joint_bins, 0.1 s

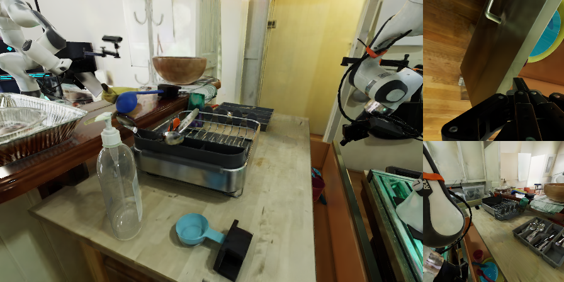R joints -35 10 -31 -151 80 157 -77, 173 -389 -14, 37 -9 -92, 84 45 30, 0. Camera 383 616 387, 36 -82 -45, -91 -42 3

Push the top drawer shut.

128 132 124 129 113 125 146 1
